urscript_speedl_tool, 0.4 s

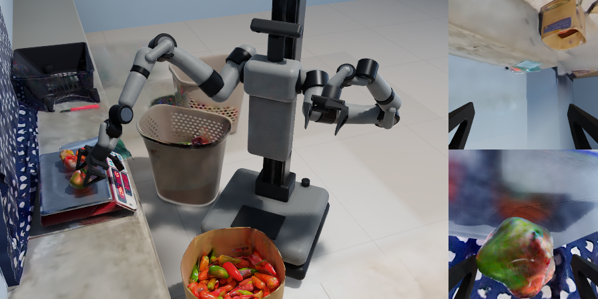R -481 981 1276, -62 74 -24, 47 11 -88, 89. L 294 759 1223, -31 64 -70, 91 -1 -42, 89. Base. Camera 1594, 0 56 83, 100 0 0

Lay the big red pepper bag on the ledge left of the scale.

speedl(in_tool([0.017, -0.062, -0.158, 0.03, 0.07, 0.09]), a=5) # right
rq_move(0) # right
speedl(in_tool([0.000, 0.000, 0.000, 0.00, 0.00, 0.00]), a=5) # left
rq_move(3) # left
set_base([0.000, 0.000, 0.007])
